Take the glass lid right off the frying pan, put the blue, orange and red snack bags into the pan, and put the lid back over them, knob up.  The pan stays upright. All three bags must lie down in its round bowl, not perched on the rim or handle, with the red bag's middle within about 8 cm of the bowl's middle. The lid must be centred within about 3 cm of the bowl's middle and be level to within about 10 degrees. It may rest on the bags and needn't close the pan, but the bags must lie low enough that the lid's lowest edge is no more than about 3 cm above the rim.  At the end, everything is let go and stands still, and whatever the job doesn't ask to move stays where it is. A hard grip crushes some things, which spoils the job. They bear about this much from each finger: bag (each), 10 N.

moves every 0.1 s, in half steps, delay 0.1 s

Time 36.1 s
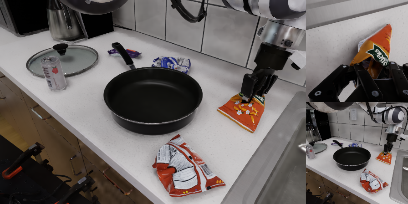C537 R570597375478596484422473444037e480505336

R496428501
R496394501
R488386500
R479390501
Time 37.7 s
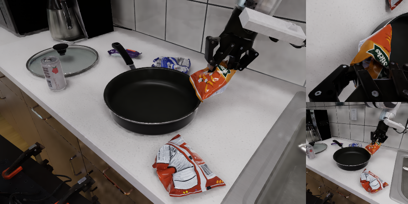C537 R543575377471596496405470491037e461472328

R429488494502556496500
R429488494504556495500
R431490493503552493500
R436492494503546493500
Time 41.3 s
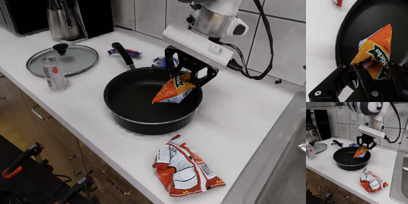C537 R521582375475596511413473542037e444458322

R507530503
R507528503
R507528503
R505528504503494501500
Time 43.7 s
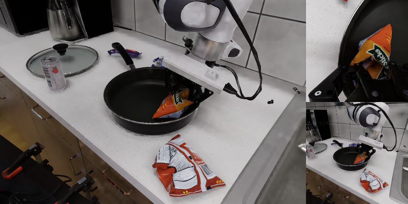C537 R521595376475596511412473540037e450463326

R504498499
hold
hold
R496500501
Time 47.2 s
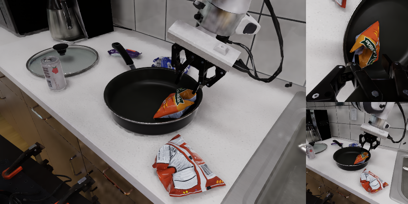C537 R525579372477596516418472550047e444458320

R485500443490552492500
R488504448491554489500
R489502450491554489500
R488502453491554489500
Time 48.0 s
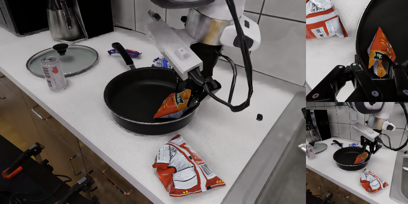C537 R523578359488597519455478587047e435452312

R492500458489554490500
R492500458487554492500
R490500459487552492500
R491500461488552493500
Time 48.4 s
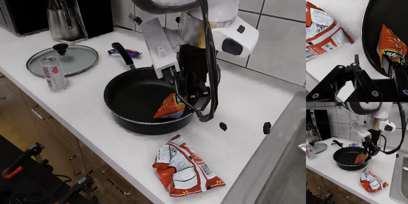C537 R522578354493598517480482596047e431451309

R494498461490552492500
R494498461490554492500
R494498458488554493500
R494498458490554495500
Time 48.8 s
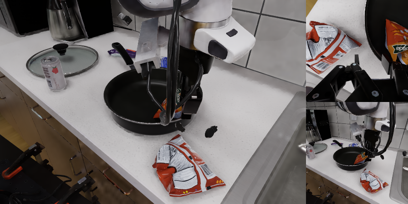C537 R521578349497599513507487599047e428450307

R494498458490552495500
R496498457491552494500
R496498457491552494500
R495500456491552494500
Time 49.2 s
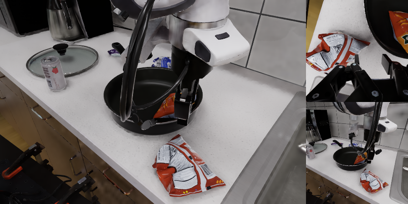C537 R521578343499600509533492594047e426450305

R493498457491552497500
R495498456491552497500
R495498456492552498500
R491498453492552498500
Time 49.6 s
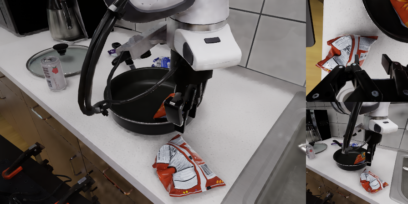C537 R520578337500600505557496582047e425449303

R489498454493548500500
R488498460493538500500
R487498465493528500500
R488500470493522500500
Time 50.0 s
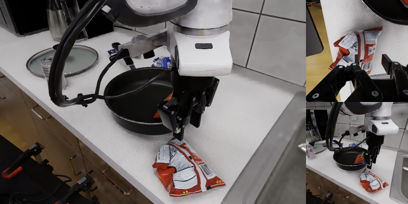C537 R520579332500600503574498567047e424449302

R487500473496520501500
R487500473496518501500
R489500472496518501500
R489500472494516499500
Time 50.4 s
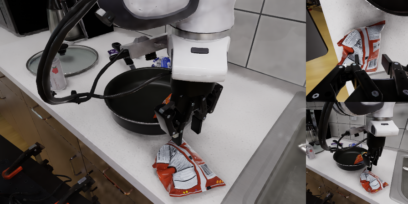C537 R520579328499600502581499559047e424449302

R489498479494512499500
R490498485494506499500
R491496489
R490496492
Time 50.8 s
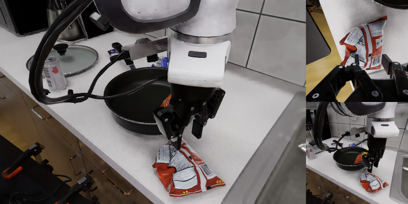C537 R520580326499600502584500554047e424449301

R490496492
R492496491
R491496494
R493498497
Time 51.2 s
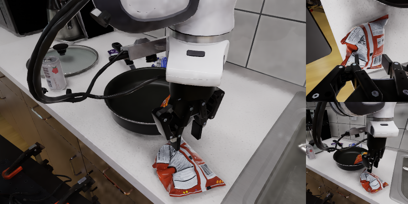C537 R519579326499600500584500554047e423449301

R496498498
hold
hold
hold
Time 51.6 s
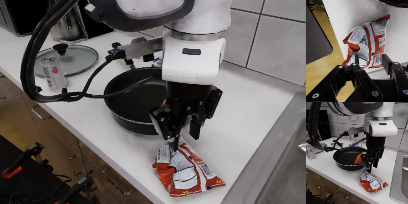C537 R518579325500600500584500554047e422449300

hold
R503508501500500500537
R504514502500500500537
R504520502500500500536
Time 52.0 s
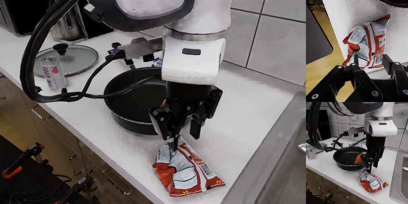C537 R518579325500600500584500554053e422449300

R507524503500500500526
R510528505500500500517
R513530506502500499508
R514532507
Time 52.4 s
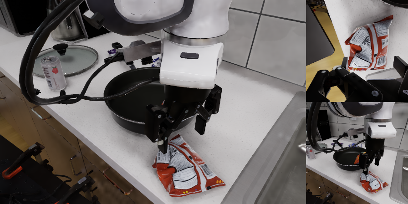C537 R517581325498600499584502554084e422449301

R517534508
R517534511
R517534511
R517530511
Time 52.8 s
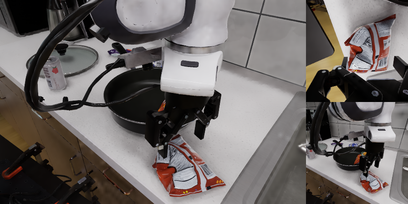C537 R517584325498600499584502554084e425449302

R515530512
R516530513
R514532515
R514534515
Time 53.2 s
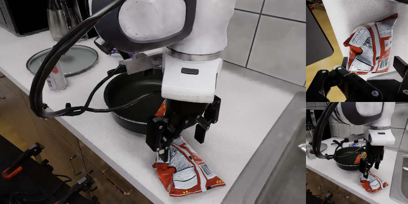C537 R518586324498600498584502554084e427450303

R513534513
R513534513
R513534516
R513534516
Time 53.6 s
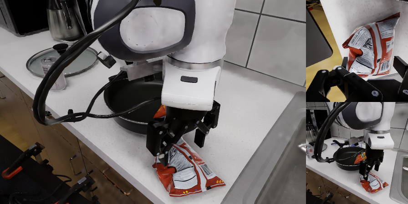C537 R518589324498600498585503553084e429450304

R513534516
R513534516
R513530516
R513524516
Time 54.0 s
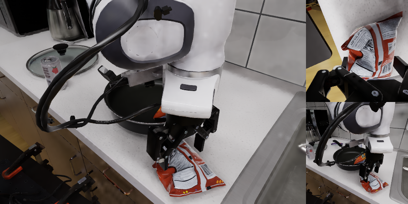C537 R518592324498600498585503553084e431451305

R513520516
R513516516505498497500
R513514516505498497500
R513512516505498497500
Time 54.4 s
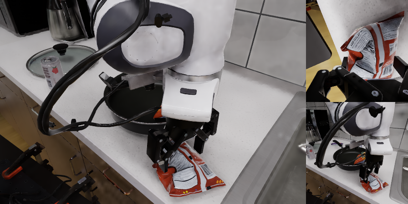C537 R518593324498600498585503553084e432451306

R513512516505498497500
R509512513
R507510510
R506506506
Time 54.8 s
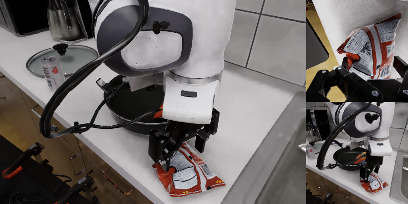C537 R519594326499600500585501553084e433451306

R504500502
R504496499
R504496499
R502496499
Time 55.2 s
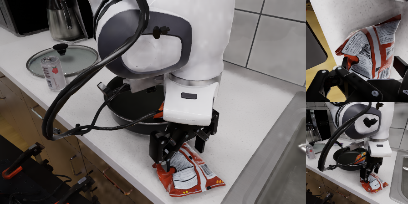C537 R519595326500600500585500553084e434452307

hold
hold
hold
R499498498500500500460
R499498498500500500460
